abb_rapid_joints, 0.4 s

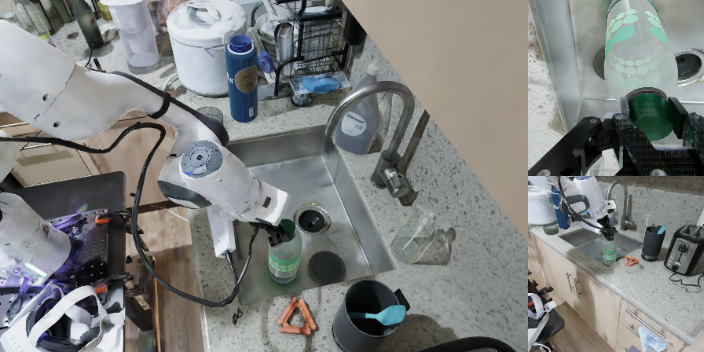R joints -28 15 12 -129 19 168 -36, 622 -173 87, 44 0 -90, -1 100 0, 41. Camera 472 -564 822, 16 60 -79, 97 -25 0
MoveAbsJ [-27.8,14.6,12.4,-128.9,19.1,168.2,-36.3], vmax, fine, tool0;
g_MoveTo 41.3;

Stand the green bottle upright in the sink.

MoveAbsJ [-26.8,13.9,11.2,-128.9,18.3,167.1,-35.5], vmax, fine, tool0;
g_MoveTo 81.3;
